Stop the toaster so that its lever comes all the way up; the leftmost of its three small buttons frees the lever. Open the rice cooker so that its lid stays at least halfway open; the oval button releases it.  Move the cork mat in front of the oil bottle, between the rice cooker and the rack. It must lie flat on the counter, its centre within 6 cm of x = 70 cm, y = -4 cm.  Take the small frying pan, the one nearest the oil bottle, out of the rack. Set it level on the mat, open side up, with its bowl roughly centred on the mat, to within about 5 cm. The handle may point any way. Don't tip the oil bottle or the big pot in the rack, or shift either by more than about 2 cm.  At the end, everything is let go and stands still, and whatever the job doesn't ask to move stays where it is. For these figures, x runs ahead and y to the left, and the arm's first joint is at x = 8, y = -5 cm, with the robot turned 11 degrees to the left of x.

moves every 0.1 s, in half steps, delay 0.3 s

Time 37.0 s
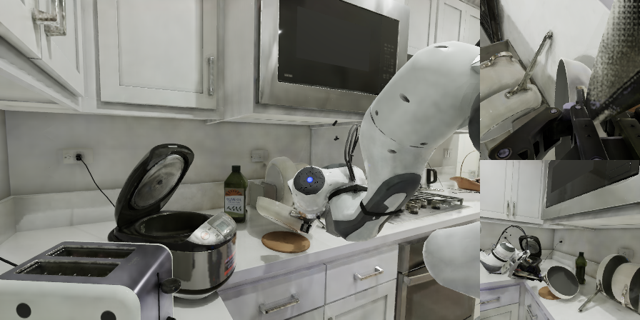C505 R565578449535547581468587464012e575496301

R468484472546498482490
R475490493536498495490
R477494509529498506490
R480504517523500509490
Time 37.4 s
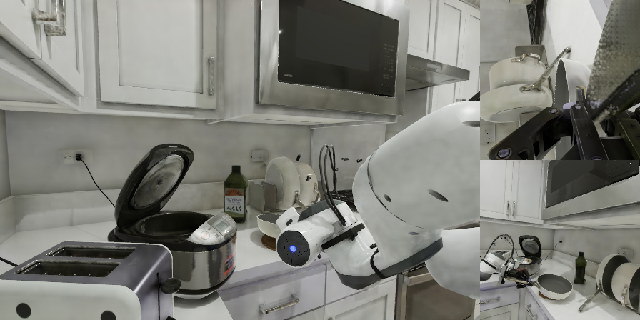C505 R564585437545521587495598479012e569511287

R478504517519500510490
R478502517515498508490
R476500515513498508490
R474500514511496509490
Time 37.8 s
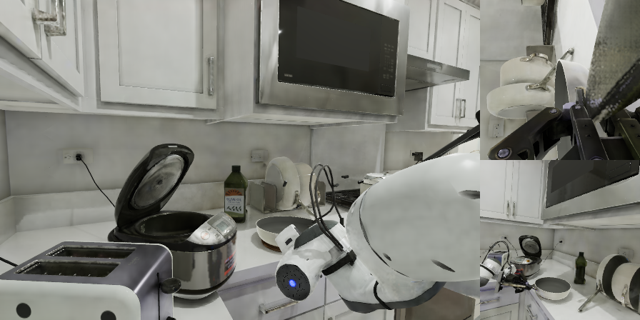C505 R564590436545514588496599486012e565518284

R471500512509496509490
R469504510507496509490e486514504
R469504508507496509490
R469502508505496509490
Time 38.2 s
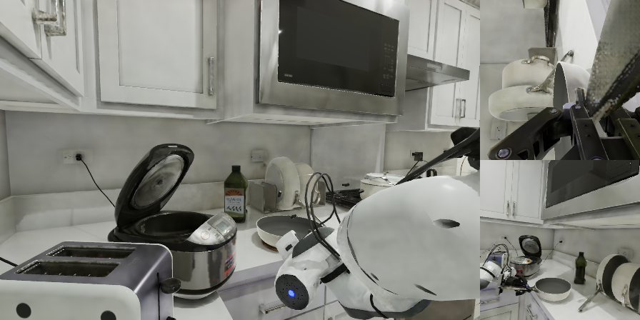C505 R565592437546512588496599488012e562521285

R471502508505496509490
R471500506503494510490
R471500506504494512490
R471500506504494512490
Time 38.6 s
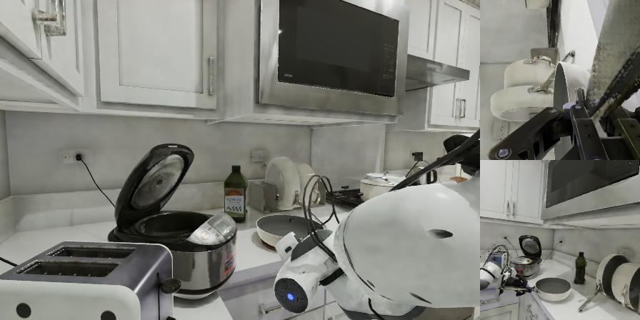C505 R565592437546511588497599490012e562522285

R471500506503494510490
R474502505503494508490
R480502505501496506490
R484502502
R490500501
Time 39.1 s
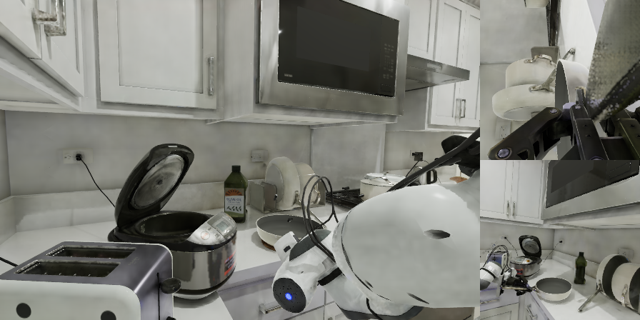C505 R563592438546511588494599491012e561522285

R494500499
hold
hold
hold
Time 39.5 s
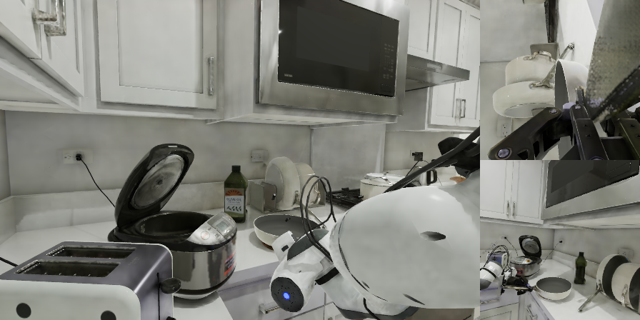C505 R561592438545511589492599491012e561523285

R500500498500498500540
R500500498500498500540
R500500498500500498539
R512494498501502496529
R516494498501504496520
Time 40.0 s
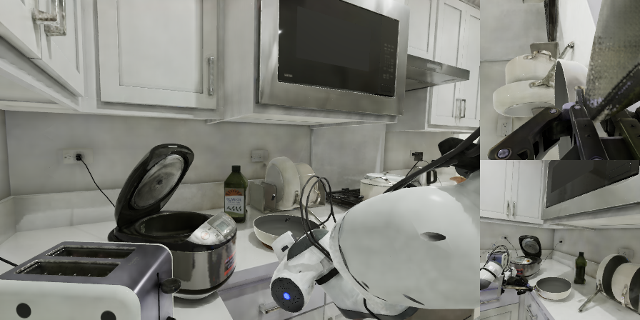C505 R559593438543512590491599491023e561523285

R516494498501504496510
R516494498501504496500
R514494498
R510496499
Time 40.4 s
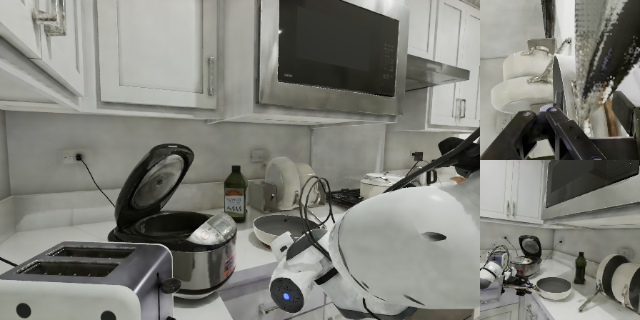C505 R559593438543512590491599491053e561523285

R506498499
hold
hold
hold
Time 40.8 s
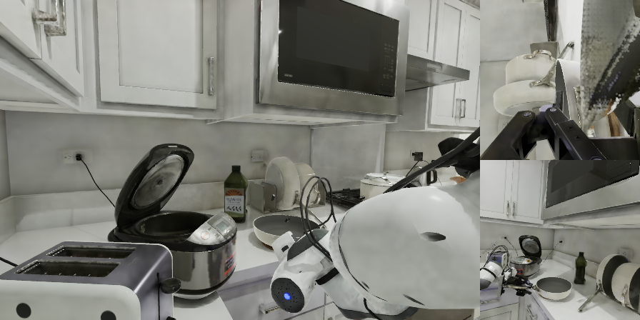C505 R561592438544511589492599492053e561523285

R482498482
R465494466
R443488447
R428488431
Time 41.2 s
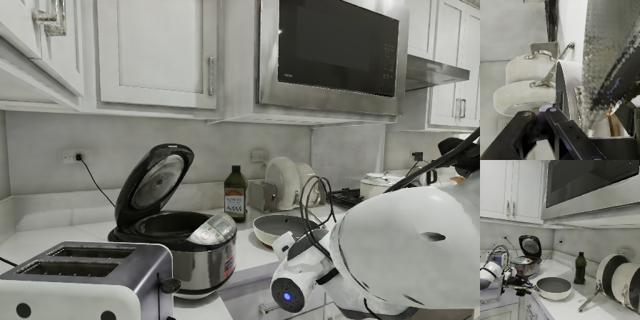C505 R561592438544511589493599492053e562522284

R436446442495502505517
R452408456493502505517
R471382478491504505527
R484380488489506506517
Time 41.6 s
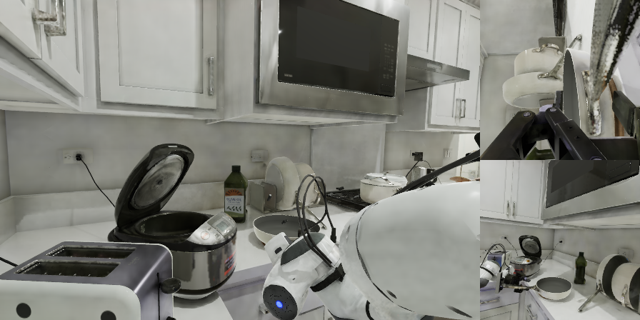C505 R552587431542506590495600495056e568519281

R491410495489504506518
R492436499488504504511
R494468501492502503500
R494488501494502503500
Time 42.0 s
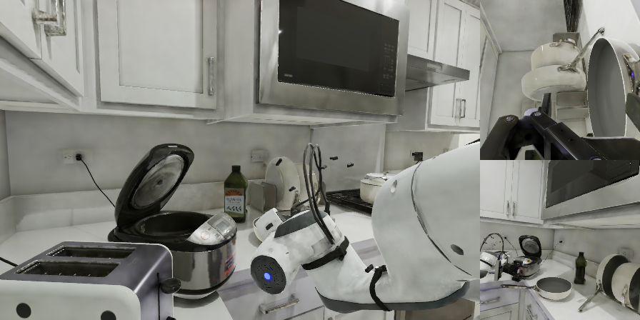C505 R548567428543507590494600495084e579513278

R494500501
R494502501
R492502501
R492502501
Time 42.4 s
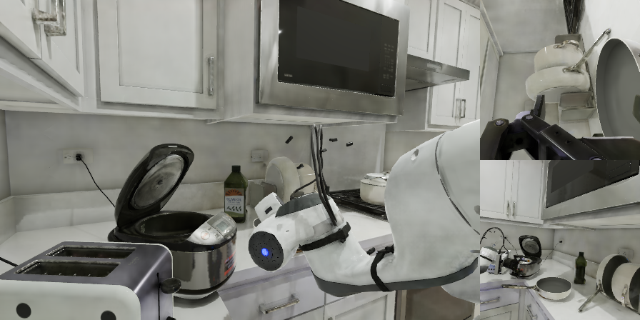C505 R548563428544509589493600494088e582510278

R494502501
R496502503
hold
hold
hold
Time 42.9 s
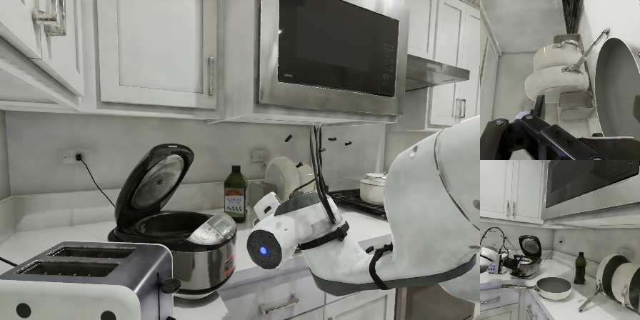C505 R548563428544510589493599492088e583509279

hold
hold
hold
hold
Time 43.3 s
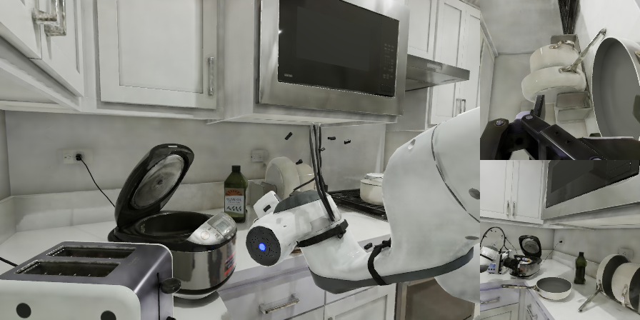C505 R548563428544512589492599491088e583508280

hold
hold
hold
hold
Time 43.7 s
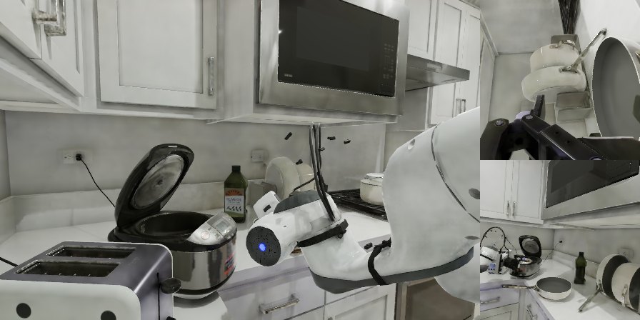C505 R548563428544511589492599491088e583508280

hold
hold
hold
hold
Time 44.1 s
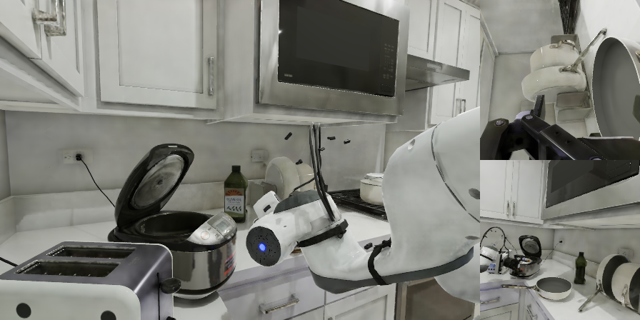C505 R548563428544511589492599491088e583508280

hold
hold
hold
hold
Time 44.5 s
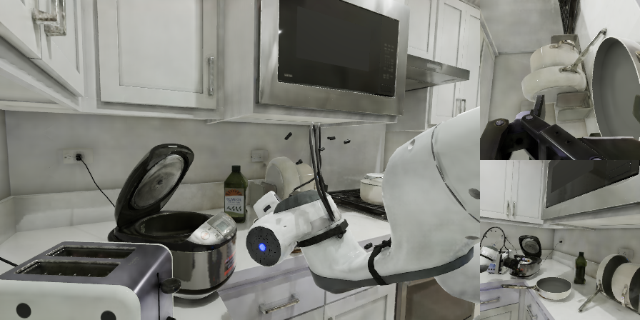C505 R548563428544511589492599491088e583508280

done
